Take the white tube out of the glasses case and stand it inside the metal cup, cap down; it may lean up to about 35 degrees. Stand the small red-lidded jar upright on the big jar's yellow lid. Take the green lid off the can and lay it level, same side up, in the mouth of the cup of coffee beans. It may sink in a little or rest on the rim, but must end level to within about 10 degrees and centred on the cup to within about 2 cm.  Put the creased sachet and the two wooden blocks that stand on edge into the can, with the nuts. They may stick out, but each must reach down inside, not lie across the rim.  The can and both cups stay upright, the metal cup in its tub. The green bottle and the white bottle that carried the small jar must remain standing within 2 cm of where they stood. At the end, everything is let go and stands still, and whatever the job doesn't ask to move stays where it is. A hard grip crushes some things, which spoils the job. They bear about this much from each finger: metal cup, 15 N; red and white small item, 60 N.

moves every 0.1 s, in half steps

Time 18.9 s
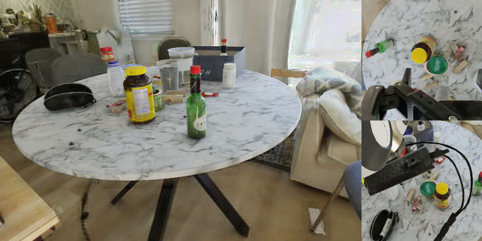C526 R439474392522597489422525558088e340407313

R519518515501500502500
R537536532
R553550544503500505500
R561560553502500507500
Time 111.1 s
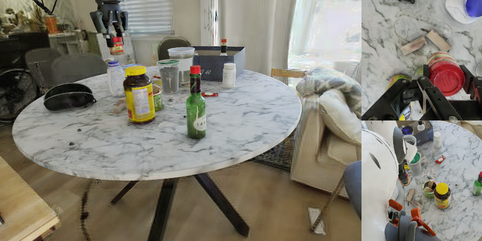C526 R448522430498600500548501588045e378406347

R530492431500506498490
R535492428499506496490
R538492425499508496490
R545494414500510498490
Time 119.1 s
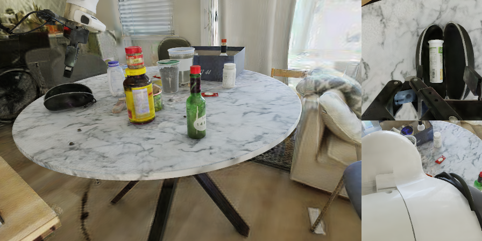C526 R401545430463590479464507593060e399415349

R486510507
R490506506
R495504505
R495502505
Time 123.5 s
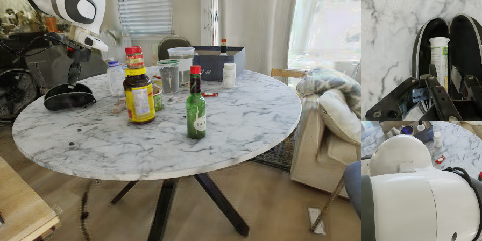C526 R399560429461589476462509592028e409424354

R503504513
R502504509
R501504504
hold
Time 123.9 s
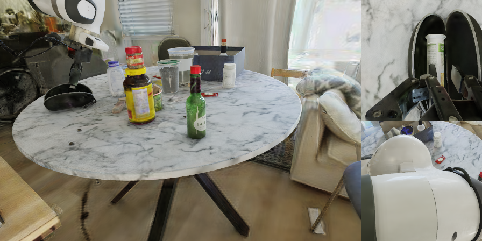C526 R399560431462590478463507593028e409424355

hold
hold
hold
hold
R498500501500498500539
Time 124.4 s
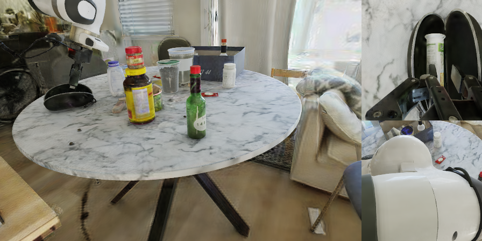C526 R399560431462590478463507593028e409424355

R497500505500498500539
R496502507500498500537
R495502511500500500527
R498502510500500500518
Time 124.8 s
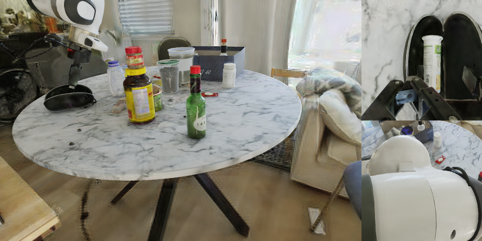C526 R398561432462590477462507592062e409424355

R502500507500500500509
R505500505
R505498505
R505498505
R505498505
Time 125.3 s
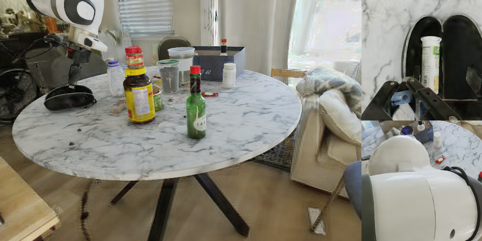C526 R398561432462590478463507592066e409424355

R505500505
R503500503
hold
hold
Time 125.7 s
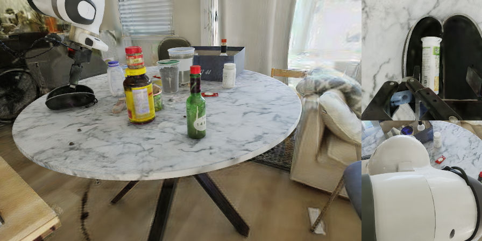C526 R398561433463590478463507593067e409425356

hold
hold
R499500498498500501471
R499500498498500501471
R499500498500500502473
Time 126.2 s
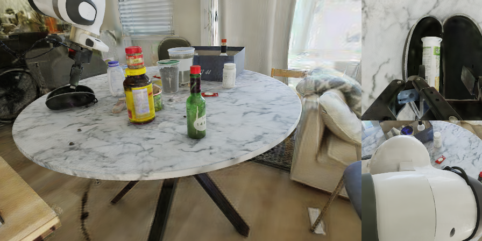C526 R398561433462590478463507593050e410425356

R499498498500500500483
R500494498500500500492
R500494498
R500494498
R500494498
R500494498
R500494498
R500494498
R500494498
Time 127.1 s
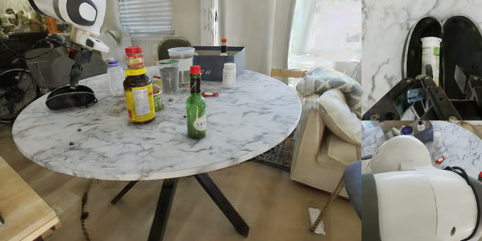C526 R398561433462590478463507593037e410426356

R524500504487500495500
R543504509476502490500
R549508517472502487500
R535516515480502491500
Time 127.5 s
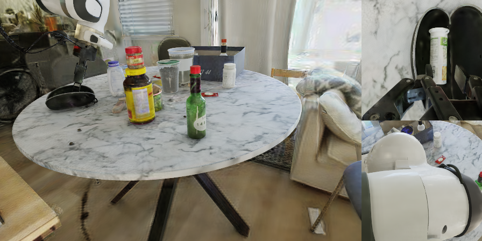C526 R404559432466589469463518591037e410426359

R519524505488502497500
R509532498
R508538494
R504540499
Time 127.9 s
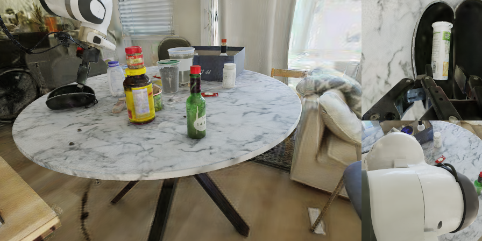C526 R406561431466588466464521591037e411428361

R501540504
R500536508
R499536512
R500538515
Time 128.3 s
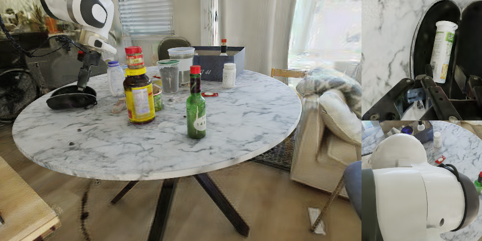C526 R406564430466587465463522590037e412430361

R500540516
R500536516
R500532516
R498530514
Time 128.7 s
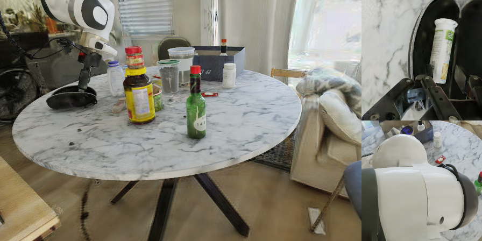C526 R406565430466587465463522590037e413431362

R498530514
R498528514
R497528512
R496524507
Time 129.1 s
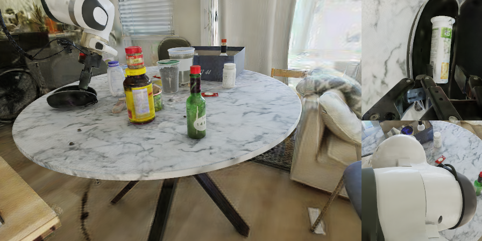C526 R406566431466587465464522590037e413431363

R496524507
R496524507
R496524507
R496524507
R496524507
R496524507
R496524507
R496524507
R496524507
R499510504
R500496502
R499488504
R499478506
R499478506
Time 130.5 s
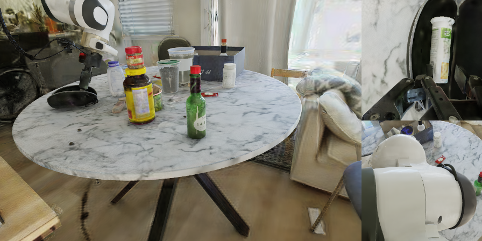C526 R406566432467588465464522591037e413431363

R497478503
R496480499
R497482497
R497482497
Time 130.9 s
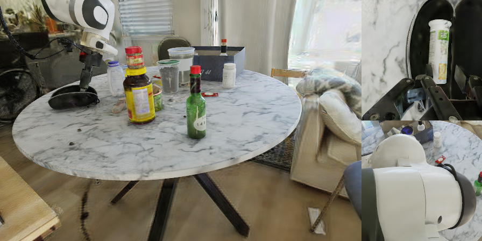C526 R407565432467588466464522591037e413431363

R497482497
R497482497
R495484495
R495488495
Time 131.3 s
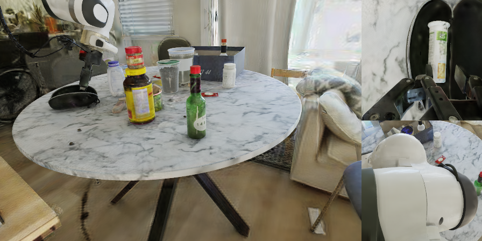C526 R407564433466588466464521591037e413430362

R496494493
R495498495
R495502495
R497502495
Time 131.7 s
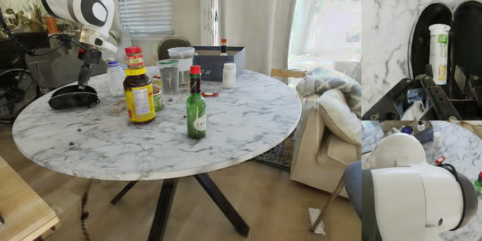C526 R406563432466588466465522591037e412430362

hold
hold
hold
hold
hold
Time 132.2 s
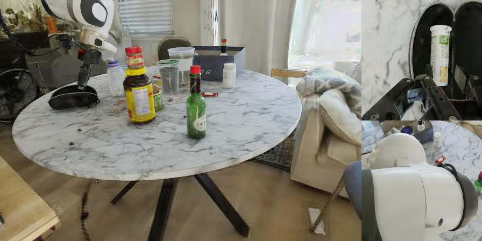C526 R406563432466587466464522591037e412430362

R505500503511504499500
R512500503521508499500
R514506502519508499500
R515512498513504497500
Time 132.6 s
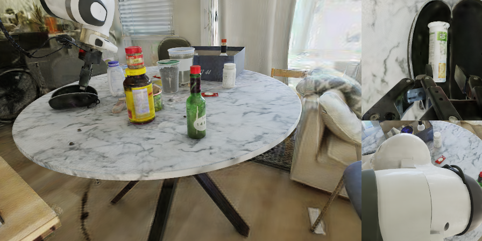C526 R408563432465590473467516593037e412428359

R508514500507502498500
R501518504
R501520504
R503520505
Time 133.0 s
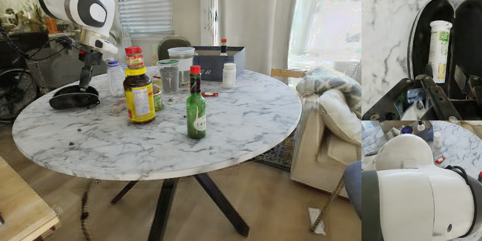C526 R408564431465590474468514594037e412428358

R505522505
R505524505
R505526505
R505528505
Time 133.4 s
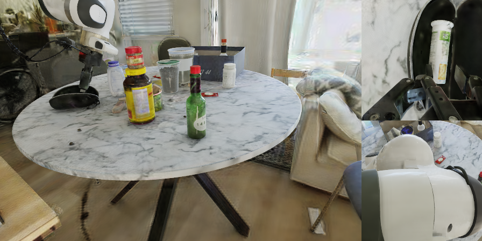C526 R408565431465590474468514594037e412428358

R504528507
R504526509
R504524509
R503522511
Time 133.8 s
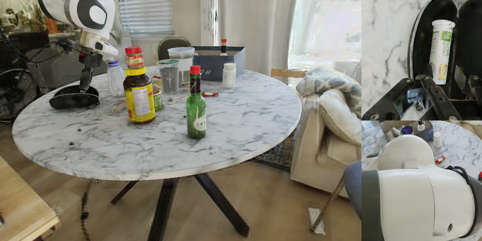C526 R408565430465590475469514594037e412428358

R505522512
R504520509
R504516509
R502512507
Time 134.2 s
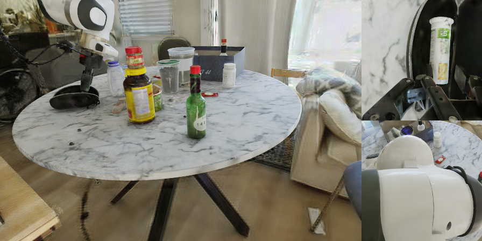C526 R408567431466591475467514593037e412428358

R502512507
R502510507
R502510507
R502510507
R502510507
R502510507
R502510507
R501510504
R501510504
R501510504
R501510502500502500494
R500512502500502500494
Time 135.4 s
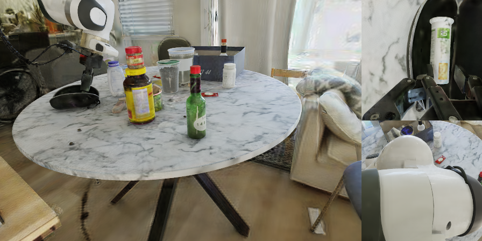C526 R408567431466591475467514593033e412429358

R500512500
R500506502
hold
hold
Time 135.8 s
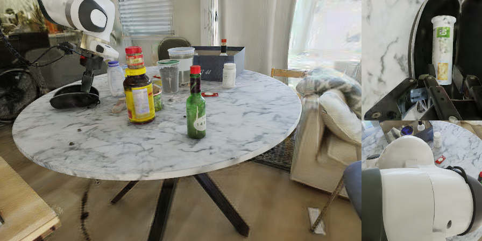C526 R408568431466591475467513593031e413429359

hold
R500502500500502500469
R500502500500502500469
R500504500500502500470
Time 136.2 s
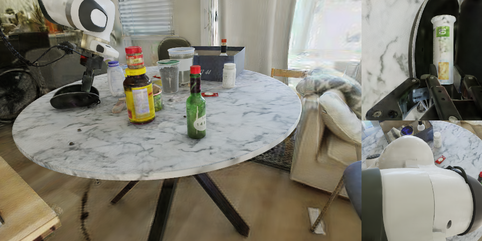C526 R409568431466591475467513593027e413429359

R499504498500502500473
R499504498500502500474
R499504498500502500474
R499504498
R499504498
R499504498
R499504498
R493504496
R487504495
R485504494
R479504493
R473504491
R473504491
R473504491
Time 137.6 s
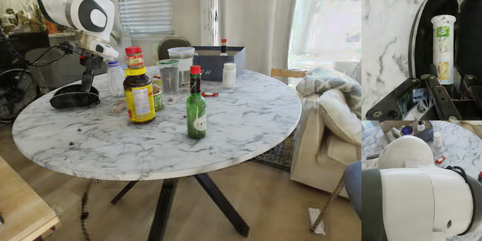C526 R408568432466591475467513594027e413429359

R476504490
R478504488
R478504488
R478504488
R478504488
R478502488
R478502488
R478502488
R478502488
R478502488
R478502488
R478502488
R478498488
R477494486
R477494486
R477494486
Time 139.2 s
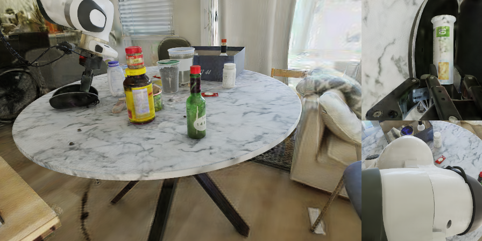C526 R407568432466591476467513594027e413429359

R479494484
R481494485
R481494485
R481494485
R481494485
R482494483
R484494483
R484494483
R484494483
R484494483
R484494483
R484494483
R484494483
R483490485
R483486485
R483480485
R483472487
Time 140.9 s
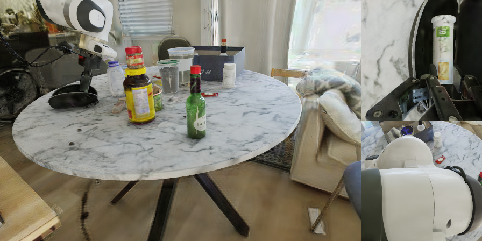C526 R406568432466591476467513594027e413429359

R485460488
R486448490
R490432491
R492420490
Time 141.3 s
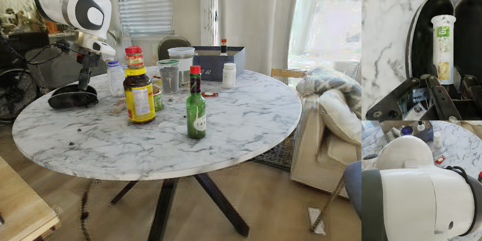C526 R405565434466591477467511594027e412428358

R491414485
R490414483494500500490
R490430481494500500490
R491446479
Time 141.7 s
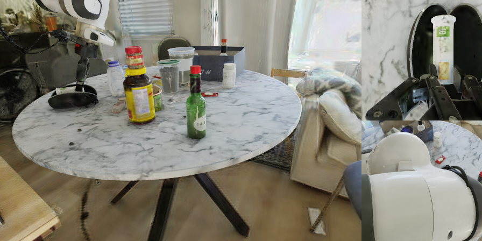C526 R405558434466591477468512594027e409424356

R491460479
R491466479
R489468479
R489468479
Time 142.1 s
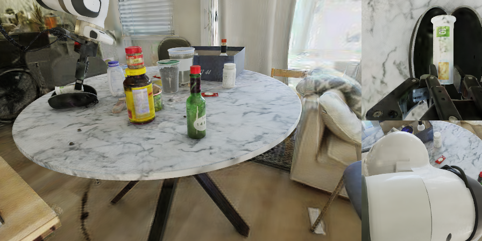C526 R405556434466591476469513594027e408423356

R492472482
R495478486
R498488491
R499496496
